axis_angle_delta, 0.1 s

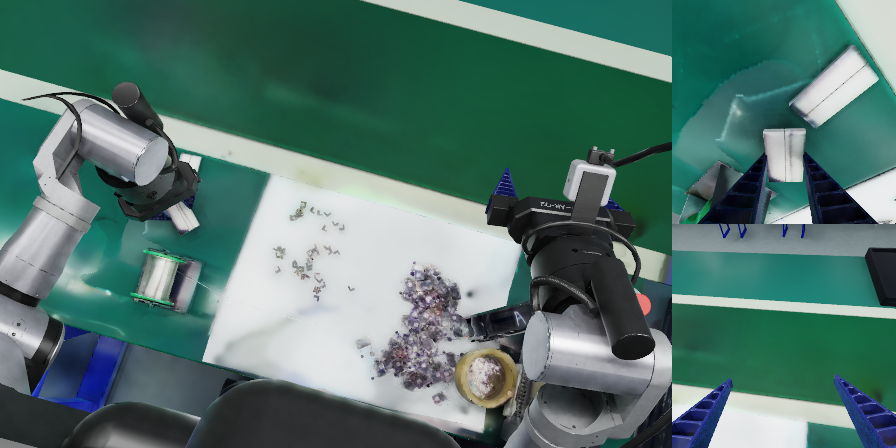R 437 -218 266, 79 13 -60, 14 -99 -3, 103. L 301 296 24, -7 -6 -100, 72 -70 -1, 35. Camera 185 -6 1056, 16 4 -99, 27 -96 0

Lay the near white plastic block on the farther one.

left position: 2.0 0.2 1.8; rotation: 0.00 -0.04 -1.00 13.4; gripper: 0.0
